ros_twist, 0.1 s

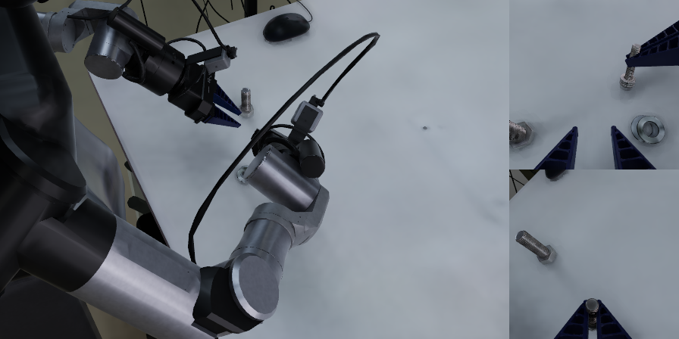R 456 70 71, 40 74 -54, 66 -64 -39, 9. L 398 152 88, 68 -37 -63, -46 -89 3, 31. Camera 53 -634 1038, 27 55 -79, 90 -44 0

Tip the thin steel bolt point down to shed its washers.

right_twist: {linear: {x: -0.013, y: -0.079, z: 0.010}, angular: {x: 0.31, y: 0.52, z: -0.35}}
right_gripper: {position: 0.000}
left_twist: {linear: {x: -0.020, y: -0.079, z: -0.002}, angular: {x: -0.04, y: -0.10, z: -0.30}}
left_gripper: {position: 0.030}
